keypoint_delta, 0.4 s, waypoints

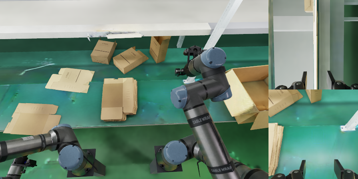R 280 649 527, -3 89 46, 100 1 4, 52. L -724 1072 276, 5 -1 100, 0 100 1, 37. Camera 1076, 1 84 55, 100 -1 0

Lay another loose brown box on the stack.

R499501500498499501507499499 L503499538500463500500537501
